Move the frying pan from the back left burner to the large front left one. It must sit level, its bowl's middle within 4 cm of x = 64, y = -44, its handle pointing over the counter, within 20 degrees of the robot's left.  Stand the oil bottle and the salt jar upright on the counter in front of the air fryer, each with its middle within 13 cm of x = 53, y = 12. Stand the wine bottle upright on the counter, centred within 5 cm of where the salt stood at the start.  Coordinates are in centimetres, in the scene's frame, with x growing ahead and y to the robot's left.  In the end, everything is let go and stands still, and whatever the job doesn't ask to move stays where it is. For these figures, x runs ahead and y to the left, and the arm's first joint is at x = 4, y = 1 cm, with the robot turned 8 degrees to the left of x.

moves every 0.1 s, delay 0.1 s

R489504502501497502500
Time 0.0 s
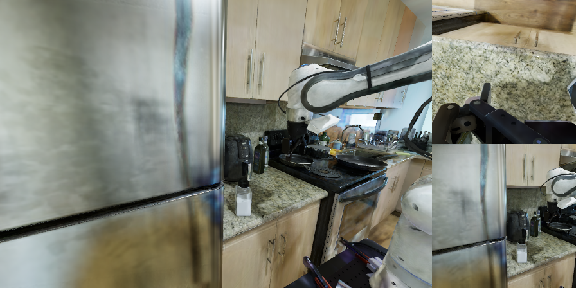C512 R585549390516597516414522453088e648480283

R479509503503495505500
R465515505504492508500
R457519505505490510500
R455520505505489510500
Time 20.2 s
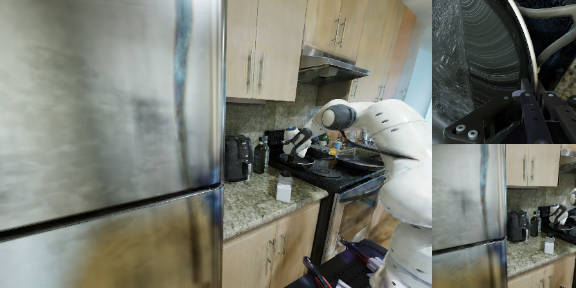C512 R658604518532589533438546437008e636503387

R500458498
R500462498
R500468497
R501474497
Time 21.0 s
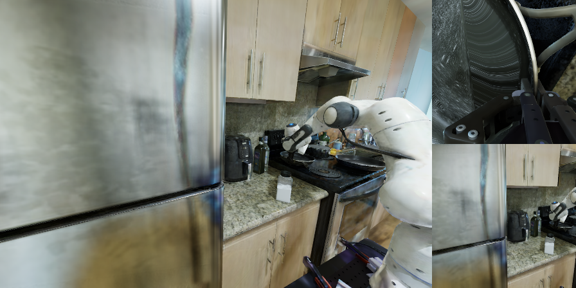C512 R658598519532589533437545437008e637501385

R500484498
R500491498
hold
R500504499
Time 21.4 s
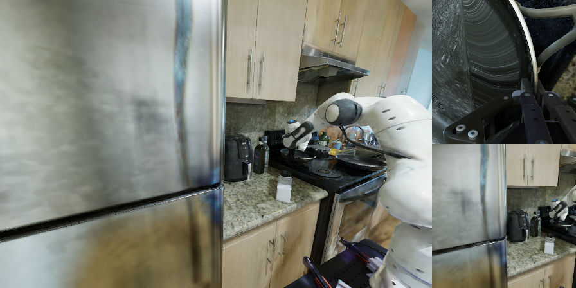C512 R658592518532589533438546437008e637499384

R500506499
R500505499
R500503501
R500501502
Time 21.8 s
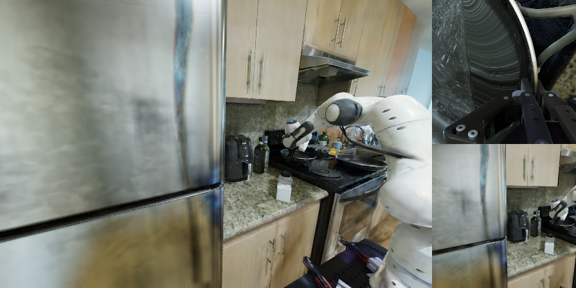C512 R658593517532589532438545436008e637498384

R501500503
R501500503
R501500503
R501500503
R503500496501507500493
R506500490501513500493
R509500482501521500493
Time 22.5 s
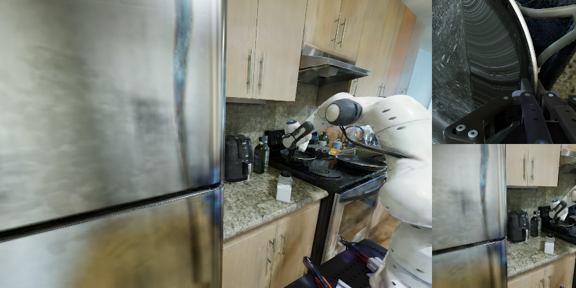C512 R658593517533589532437546437008e636498384

R510500475500526500493
R512500471499529500493
R514498470499531500493
R517496470499531499493
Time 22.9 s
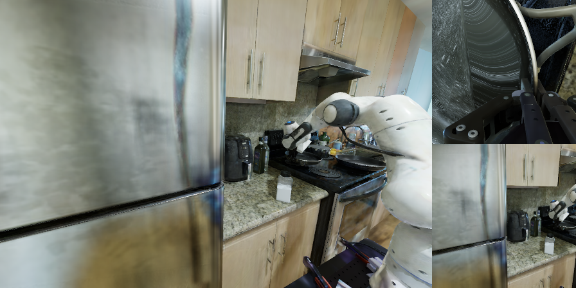C512 R661594513539589525424546454008e634498383

R520494472499531499493
R522494474499531499493
R523494475499531500493
R523496477499530500493
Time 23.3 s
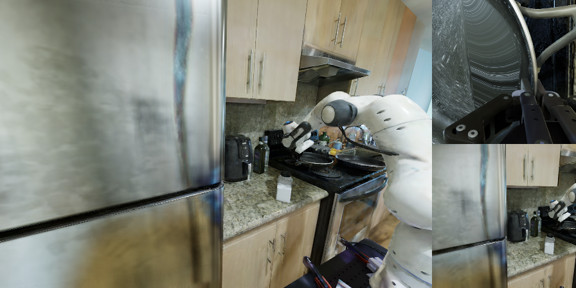C512 R667594506545588513415547477008e632498383

R522498479498529501493
R520503482498526501493
R518508485498524501493
R512515489498519501493
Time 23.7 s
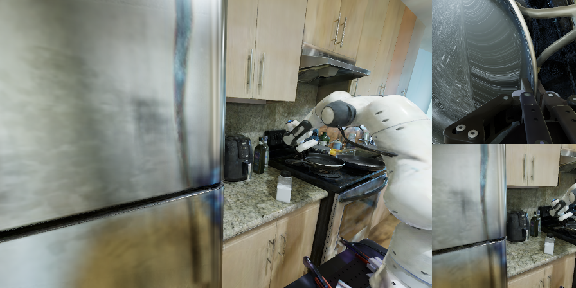C512 R674592500546589502411546501008e632499384

R508520492498514501493
R503522494497510501493
R501522495497507501493
R500520496497505501493
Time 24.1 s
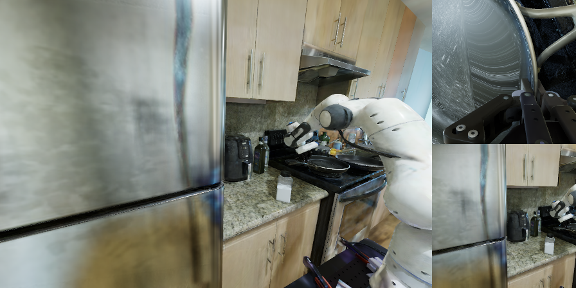C512 R677597499546589497412546511008e633501386

R500518497497504501493
R500513497498503501493
R500512498498503501493
R499512498499503501493
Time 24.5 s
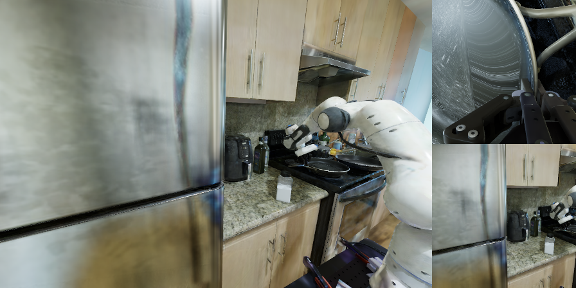C512 R677601498547588495412547511008e632503387

R499513498499503501493
R499514498499503501493
R500514498499503501493
R500512497499503501493
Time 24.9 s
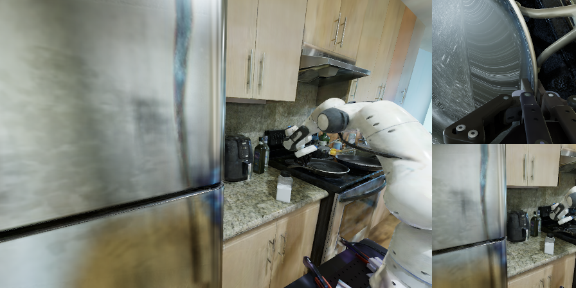C512 R677603498547588495412547511008e632504388

R500509497499503501493
R500507497499503501493
R500506497499503501493
R500506497499503501493
R500507497499503501493
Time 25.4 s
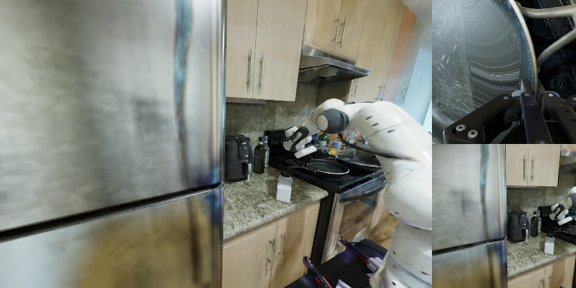C512 R677604498547588495413547512008e632505388

R500507497498502501493
R499507497
R499506497
R498505497
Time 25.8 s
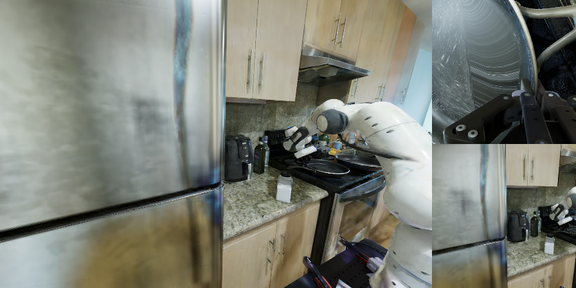C512 R677604498547588494413547513008e632505389

R498505497
R498505497
R498505497
R498504497
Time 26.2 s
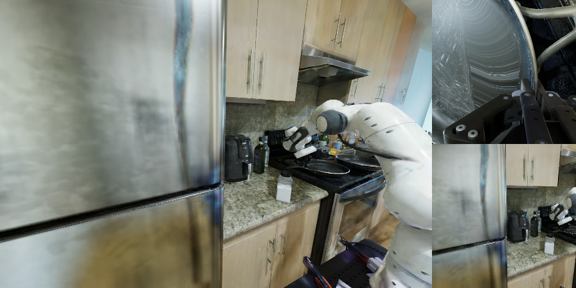C512 R677604498546588493413547513007e632506389

R498504497
R498504497
R498504497
R498504497499500501535
R498504497499500501535
R498503498500500501533
R499500501501499501523
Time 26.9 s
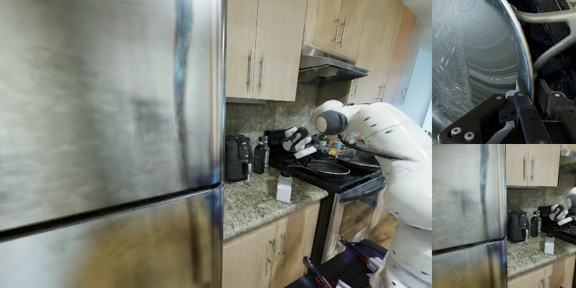C512 R677606497546588492413547513023e632506389

R495487503501499500515
R491477504502499500506
R481458505
R473442504
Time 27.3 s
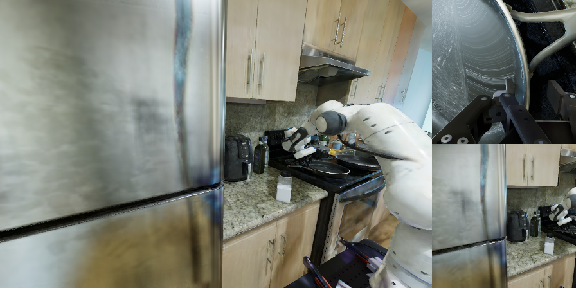C512 R676605498546589492412546513042e632506389

R461434500504498502500
R454433497508496503500
R447440491513493505500
R444448484516492507500
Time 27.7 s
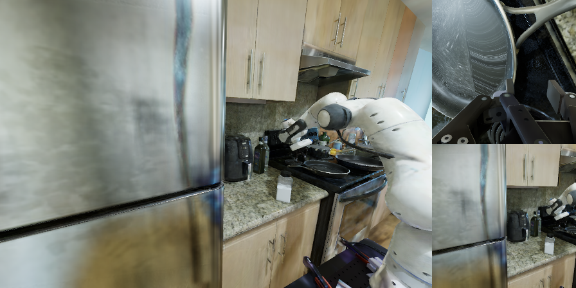C512 R665589501544590498411544513042e630499384

R442454480519491508500
R442457476521490509500
R442458474521488509500
R442458473521487510500
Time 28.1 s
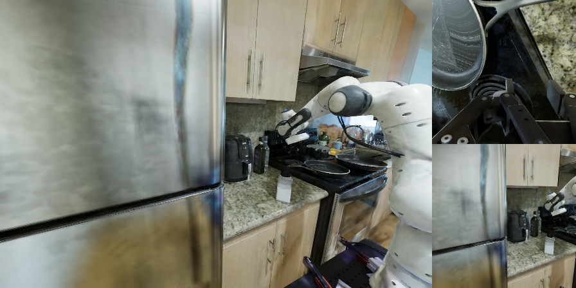C512 R647575500535592518406534511042e628487371

R442457472521487510500
R442457473521487510500
R442457475521486510500
R442458477520485511500
